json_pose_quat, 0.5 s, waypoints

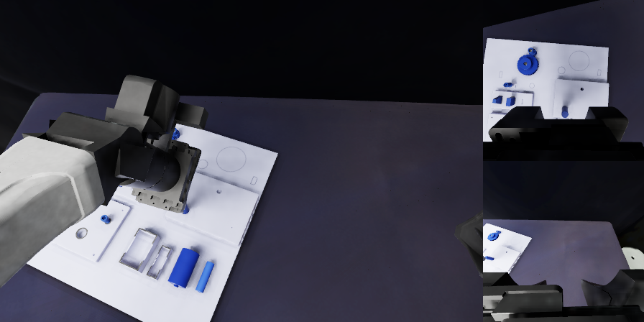R 332 -245 233, 74 2 -68, 2 -100 0, 73. L 422 147 74, 38 -9 -92, -25 -97 0, 26. Camera 225 9 538, 53 5 -85, 5 -100 -3
{"right": {"position": [0.332, -0.245, 0.233], "rotation": [0.005, -0.915, -0.011, -0.402], "gripper": 0.073}, "left": {"position": [0.422, 0.147, 0.074], "rotation": [0.023, 0.973, -0.122, 0.196], "gripper": 0.026}}

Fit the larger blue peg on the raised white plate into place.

{"right": {"rotation": [0.004, -0.916, -0.011, -0.402]}, "left": {"position": [0.433, 0.143, 0.052], "rotation": [0.025, 0.972, -0.119, 0.199]}}
